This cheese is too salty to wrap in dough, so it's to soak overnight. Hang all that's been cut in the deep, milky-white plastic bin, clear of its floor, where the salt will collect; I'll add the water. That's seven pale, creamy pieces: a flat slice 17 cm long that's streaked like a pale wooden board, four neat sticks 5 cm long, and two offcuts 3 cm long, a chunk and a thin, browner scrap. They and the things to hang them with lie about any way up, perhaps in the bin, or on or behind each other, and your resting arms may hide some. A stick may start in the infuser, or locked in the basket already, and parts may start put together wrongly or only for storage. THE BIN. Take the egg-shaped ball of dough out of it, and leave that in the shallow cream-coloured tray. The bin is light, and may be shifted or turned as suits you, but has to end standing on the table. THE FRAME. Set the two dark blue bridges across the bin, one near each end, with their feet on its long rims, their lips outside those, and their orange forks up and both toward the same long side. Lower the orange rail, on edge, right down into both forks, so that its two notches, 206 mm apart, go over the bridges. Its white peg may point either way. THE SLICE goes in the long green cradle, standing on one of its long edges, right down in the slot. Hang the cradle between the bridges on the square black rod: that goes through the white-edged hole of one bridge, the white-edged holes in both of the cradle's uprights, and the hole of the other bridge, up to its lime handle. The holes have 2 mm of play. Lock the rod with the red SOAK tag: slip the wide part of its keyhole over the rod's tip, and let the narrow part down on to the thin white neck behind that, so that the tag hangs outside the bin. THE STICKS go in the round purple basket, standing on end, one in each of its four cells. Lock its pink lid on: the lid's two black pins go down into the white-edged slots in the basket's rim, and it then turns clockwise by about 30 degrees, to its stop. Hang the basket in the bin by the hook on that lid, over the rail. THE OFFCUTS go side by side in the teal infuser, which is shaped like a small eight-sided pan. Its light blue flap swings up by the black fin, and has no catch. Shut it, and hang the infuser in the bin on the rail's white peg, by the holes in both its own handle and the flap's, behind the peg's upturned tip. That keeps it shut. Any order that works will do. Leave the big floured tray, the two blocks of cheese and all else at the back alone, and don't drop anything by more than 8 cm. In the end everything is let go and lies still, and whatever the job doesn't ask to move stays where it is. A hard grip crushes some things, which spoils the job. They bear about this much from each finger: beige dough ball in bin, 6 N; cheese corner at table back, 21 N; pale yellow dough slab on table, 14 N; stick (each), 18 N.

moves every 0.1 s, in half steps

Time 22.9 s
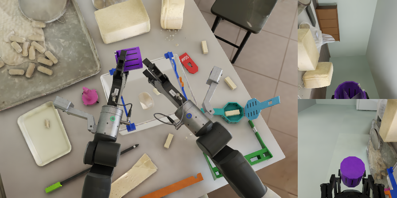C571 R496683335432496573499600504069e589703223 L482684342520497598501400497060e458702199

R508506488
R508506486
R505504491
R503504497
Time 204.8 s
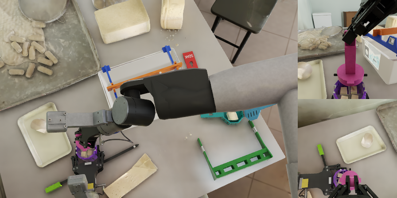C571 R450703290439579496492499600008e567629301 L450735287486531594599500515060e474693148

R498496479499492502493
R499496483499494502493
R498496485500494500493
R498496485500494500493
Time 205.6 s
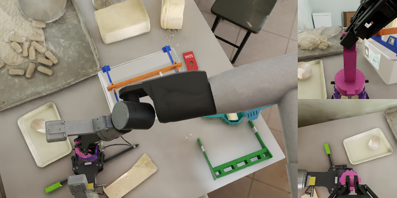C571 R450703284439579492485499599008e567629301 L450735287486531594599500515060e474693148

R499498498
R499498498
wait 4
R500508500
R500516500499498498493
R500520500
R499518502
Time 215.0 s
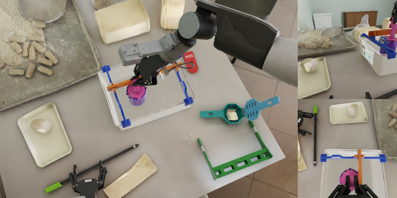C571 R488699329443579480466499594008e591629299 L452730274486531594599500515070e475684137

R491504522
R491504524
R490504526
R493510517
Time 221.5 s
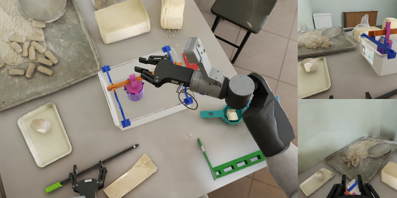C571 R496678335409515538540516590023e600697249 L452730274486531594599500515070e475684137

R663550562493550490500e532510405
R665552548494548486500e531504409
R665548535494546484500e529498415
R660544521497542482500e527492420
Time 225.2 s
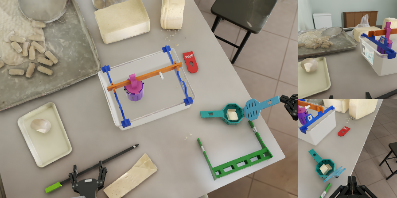C571 R598709321439555556568500574000e629672204 L452730274486531594599500515070e475684137

R508508488
R508508488498498499500
R507506492e509484496
R504502499e509486498
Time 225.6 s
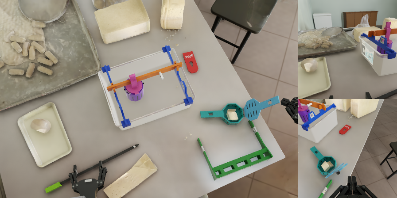C571 R599710319438556556567500574000e629671203 L452730274486531594599500515070e475684137

hold
hold
hold
R490496499
R480490498
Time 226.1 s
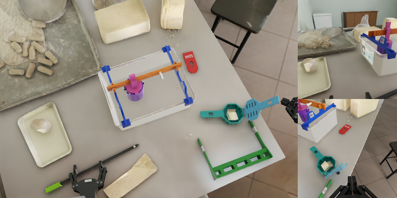C571 R598709320439556556567500574000e629671203 L452730274486531594599500515070e475684137

R468486497501498502500
R463486498
R451484498505494506500
R442478498506490508500
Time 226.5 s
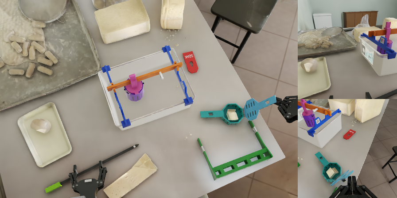C571 R590706319436554555565500576000e629671203 L452730274486531594599500515070e475684137

R432482497505486506500
R425486499503482503500
R442490500501484502500
R442498500500484500500
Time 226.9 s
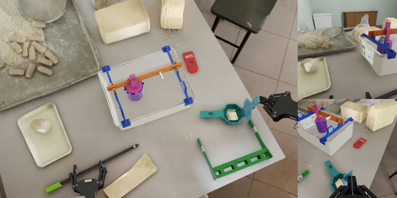C571 R578704319429551549557500582000e630672207 L452730274486531594599500515070e475684137

R430504496497480495500
R440502497497482495500
R442508498496482493500
R436520498493478488500
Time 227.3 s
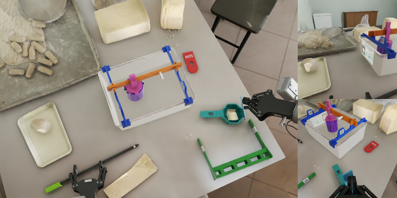C571 R566706318427556538546501589000e633671215 L452730274486531594599500515070e475684137

R445516497495480488500
R451522498495480482500
R445534497492476477500
R443536496491474472500
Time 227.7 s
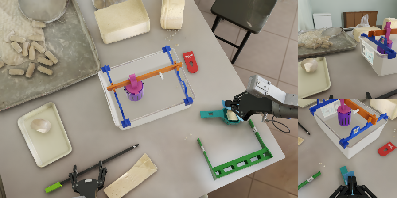C571 R555712317430568523532500595000e637666230 L452730274486531594599500515070e475684137

R453540497492476469500
R461540497493476467500
R469540499495476467500
R477538502497478468500
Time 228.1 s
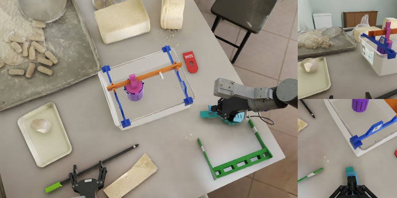C571 R549721316443582510518501598000e639658249 L452730274486531594599500515070e475684137

R480538505497480466500
R481534507499480466500
R474526509501480473500
R477512508502488486500
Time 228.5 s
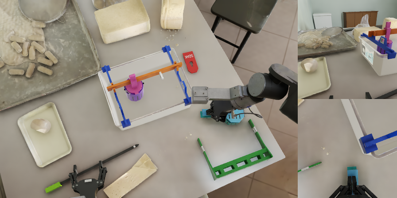C571 R546730315465594501503500600000e631661263 L452730274486531594599500515070e475684137

R484512506501492488500
R493520504501490482500
R487520501499490483500
R489512503499492489500e478494531
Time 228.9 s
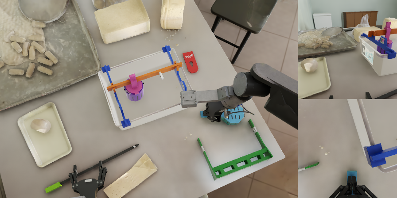C571 R545734316476597499497500600000e626663269 L452730274486531594599500515070e475684137

R493502502501496496500e494484521
R501492504
R503482503
R504478499
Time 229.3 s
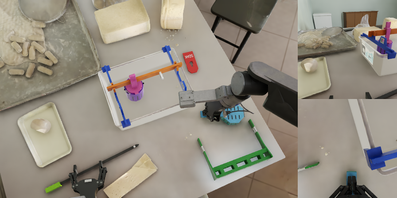C571 R545733316477597499496500600000e625661271 L452730274486531594599500515070e475684137

R504484501
R501492502e500488506
R499496502e500490508
hold
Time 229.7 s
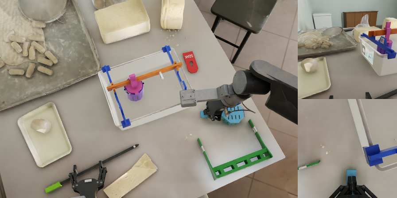C571 R545732316477597500496500600000e626659271 L452730274486531594599500515070e475684137

hold
hold
hold
R498502499500500500534
R498504499500498500534
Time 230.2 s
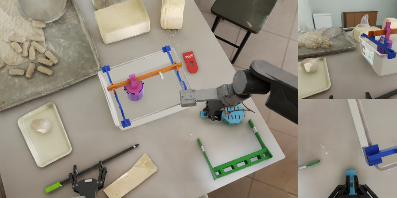C571 R545732316477597500496499600017e626659271 L452730274486531594599500515070e475684137

R496512499500498500526
R496518501500500500507
R496516499
R497516497e498494508
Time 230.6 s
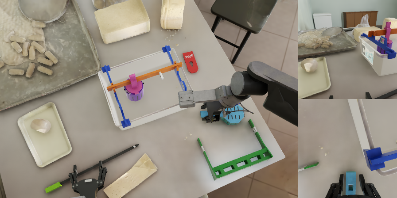C571 R544734316477597500496499600033e625660271 L452730274486531594599500515070e475684137

R496516499e498492508
R499514502
R499512502
R498512499
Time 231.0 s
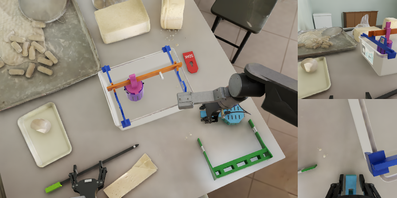C571 R544737316477597500495499600033e625659272 L452730274486531594599500515070e475684137

R499510498
R499506498
hold
hold
hold
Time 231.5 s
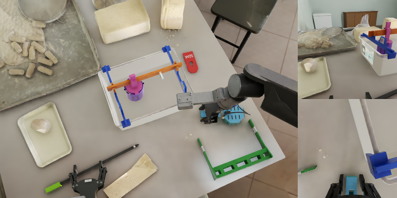C571 R544737316477597500495499600033e625660272 L452730274486531594599500515070e475684137

R500502500498500499467
R500500500498500499467
R499498502500500500479
R500498500500500500479
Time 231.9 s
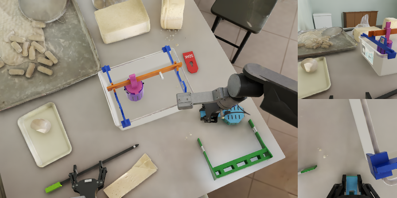C571 R544738316477597499495500600022e625659272 L452730274486531594599500515070e475684137

R500498500500500500479
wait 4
R498474499501504504490
R496448501504510509490
R493452504506520516490
R492470500507526521490
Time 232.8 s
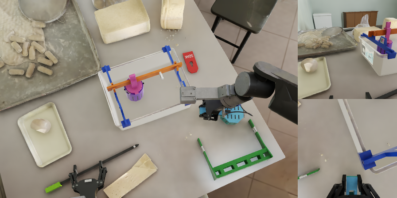C571 R541729316468595505506497600022e629657269 L452730274486531594599500515070e475684137

R494480492506530523490
R495482490506530523490
R495484490504528522490
R495484490503528524490
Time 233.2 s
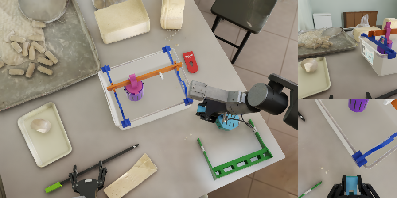C571 R539723316453587518528496596022e635653261 L452730274486531594599500515070e475684137

R496482493505526524490
R499482489508526523490
R499482489509522526490
R500484485511518526490
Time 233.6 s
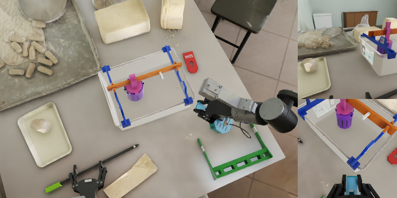C571 R536717317442575533544495589022e640642255 L452730274486531594599500515070e475684137

R499480487514516529490e468318561
R501474488515518534490e460314574
R498464491522518538490e454314589
R494458486526518545490e452334592
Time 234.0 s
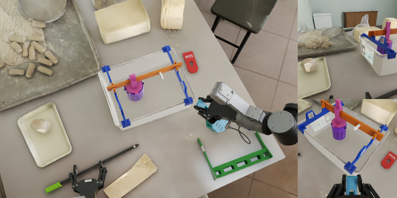C571 R536711318434560545553494585022e642638251 L452730274486531594599500515070e475684137

R496456484528518548490e452358594
R505466483521516542490e455388599
R509480484516514532490e455418604
R504476495516512530490e461446599
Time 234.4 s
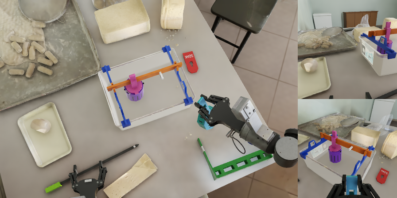C571 R535701317426528561563496577022e642635251 L452730274486531594599500515070e475684137

R495472490517512528490e469476587
R489468488519512526490e476510560
R470460475521510529490e488552521
R458456467521510527490e501598469
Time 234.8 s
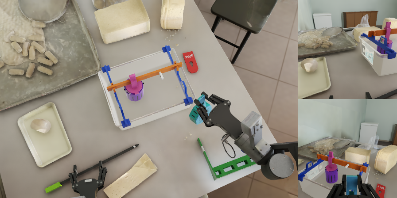C571 R533692316431502572572498569022e635635266 L452730274486531594599500515070e475684137

R437446453520508525490e517656390
R423434442523510528490e540718303
R417438463522518525490e555782224
R429456500522534523490e557842167
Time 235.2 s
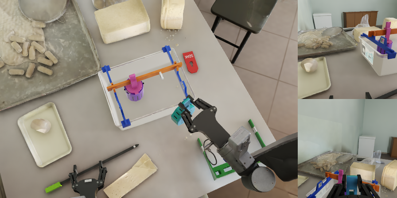C571 R521680311433490574574498567022e619634285 L452730274486531594599500515070e475684137

R452482536522546523490e549876144
R464500552522554523490e528908131
R473510549525556522490e518928122
R473514542527558522490e500952113
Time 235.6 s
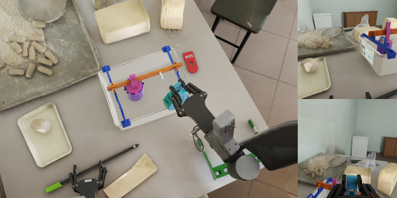C571 R516677320438490578579498562022e615634288 L452730274486531594599500515070e475684137

R477526552527566522490e482970110
R472518538533564524490e473982103
R480526527531564523490e475988097
R479528507536556525490e481990091
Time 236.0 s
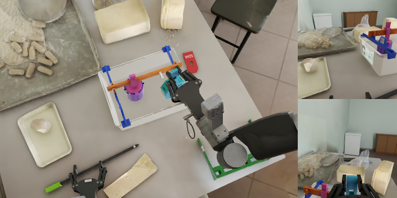C571 R514679330445494584584497555022e610634291 L452730274486531594599500515070e475684137

R483540493535554525490e485992085
R485548496535554525490e483994083
R483554495535554525490e483994083
R483560495535556525490e481996082
R483566495535556525490e479996082
R483572495535556525490e478998079
R483578495535556525490e476998079
R482580497535556525490e476998079
R482580497535556525490e476998079
R482580497535556525490e476998079
R482580497535556525490e476998079
R482580497535556525490e476998079
R482580497535556525490e476998079
R482580497535556525490e476998079
R482580497535556525490e476998079
R482580497535556525490e476998079
R482580497535556525490e476998079
R482580497535556525490e476998079
R482580497535556525490e476998079
R482580497535556525490e476998079
R482580497535556525490e476998079
R500500500500500500490
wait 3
R495476496500496500490
R490450493500490500490
R489432487502486501490e555472462
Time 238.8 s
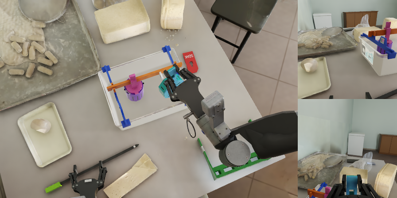C571 R512673329441494580581496559022e613631289 L452730274486531594599500515070e475684137

R492426485502486501490e561474455
R498452493499492502490
R502476501
hold
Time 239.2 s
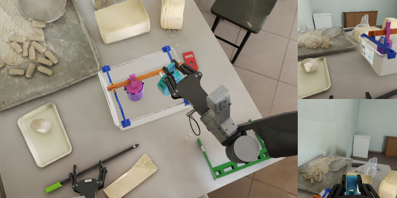C571 R511666328437493577577496563022e620628284 L452730274486531594599500515070e475684137

hold
hold
R508500502502502501490e503500497
R525494514507504496490e520496483
R552490530510508493490e541492460
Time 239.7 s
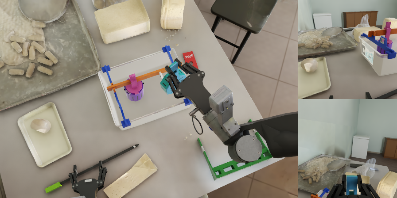C571 R514665329437492578578493562022e623628281 L452730274486531594599500515070e475684137

R577482543515512490490e560494436
R593480546515514490490e572506417
R600486542513514491490e575526401
R593494531509514496490e566552394
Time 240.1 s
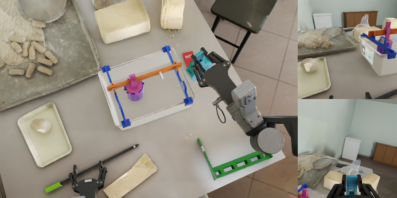C571 R531663336442490581581481556022e635631265 L452730274486531594599500515070e475684137

R570502518507512504490e551580396
R546522501500506508490e530598404
R499522483497496516490e511628412
R459506478497492524490e486640433
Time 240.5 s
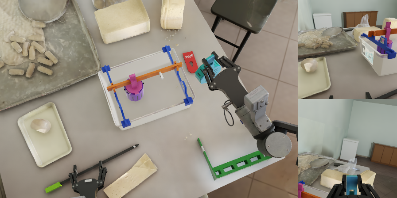C571 R535668334443487581582486556022e641650248 L452730274486531594599500515070e475684137

R426494468499484525490e466630461
R407484461499480525490e454616478
R407478461500480523490e450596492
R420474466501482517490e456570500
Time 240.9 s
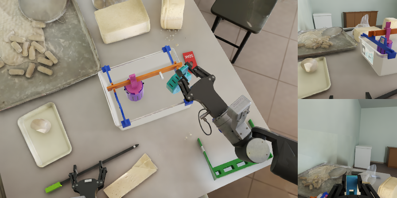C571 R519667326435480573575497566022e634670243 L452730274486531594599500515070e475684137

R450480479501488511490e470542502
R479488492500496506490e487518501
R496496499
hold
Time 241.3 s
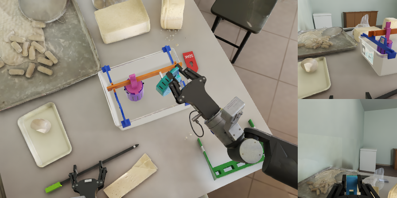C571 R513664324433476570572500569022e629677242 L452730274486531594599500515070e475684137

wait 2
R498516506500514500490
R499530512500530500490
R494538513498536501490
R492536512497536503490
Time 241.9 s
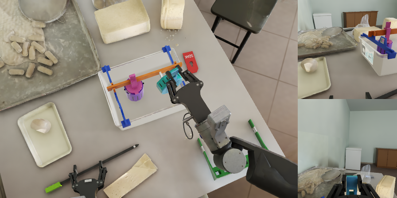C571 R514670326449476583585499552022e621686238 L452730274486531594599500515070e475684137

R492548512497534503490
R492560512497532503490
R493572508498520501490
R493574504498508501490
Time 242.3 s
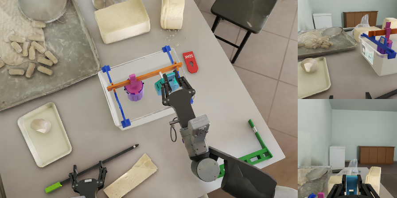C571 R513682329465476591593500536022e608696234 L452730274486531594599500515070e475684137

R497552503
R497548503498504499490
R499550504
R497552503500504500490
